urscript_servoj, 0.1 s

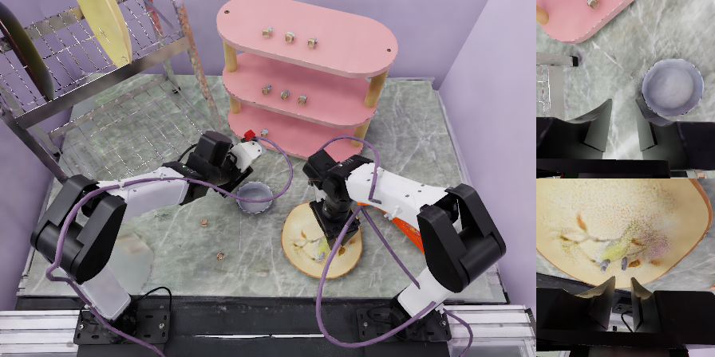R joints 33 92 56 -54 0 14, 185 -169 54, 0 0 -100, 34 -94 0, 25. L joints -34 97 53 -1 1 22, 355 84 72, 58 -41 -70, -74 -62 -25, 38. Camera -174 7 947, 51 -2 -86, -1 -100 1
servoj([0.5814, 1.6091, 0.9766, -0.9433, -0.0006, 0.2437]) # right
rq_move(182) # right
servoj([-0.5904, 1.6870, 0.9248, -0.0237, 0.0129, 0.3883]) # left
rq_move(145) # left

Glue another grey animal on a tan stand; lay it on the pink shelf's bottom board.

rq_move(180) # right
servoj([-0.5882, 1.6710, 1.0878, -0.5709, 0.0915, 0.6611]) # left
